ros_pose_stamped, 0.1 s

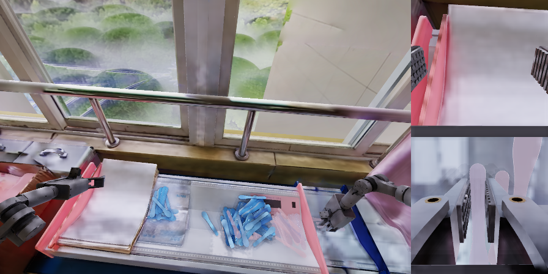R 435 -531 -70, 0 -3 -100, 100 -5 0, 12. L 481 439 161, 72 0 -69, 0 -100 -1, 81. Base. Camera 58 4 808, 72 1 -69, 4 -100 3
right_pose: {position: {x: 0.4346, y: -0.5315, z: -0.0705}, orientation: {x: 0.724, y: 0.690, z: -0.012, w: 0.012}}
right_gripper: {position: 0.0116}
left_pose: {position: {x: 0.4809, y: 0.4392, z: 0.1606}, orientation: {x: -0.920, y: 0.003, z: -0.392, w: 0.003}}
left_gripper: {position: 0.0806}
base: {forward: 0.0000, left: 0.0000, turn_left: 0.000}

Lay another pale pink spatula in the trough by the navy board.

right_pose: {position: {x: 0.4346, y: -0.5315, z: -0.0705}, orientation: {x: 0.724, y: 0.690, z: -0.012, w: 0.013}}
right_gripper: {position: 0.0117}
left_pose: {position: {x: 0.4809, y: 0.4391, z: 0.1606}, orientation: {x: -0.920, y: 0.003, z: -0.392, w: 0.003}}
base: {forward: -0.0002, left: -0.0001, turn_left: 0.000}
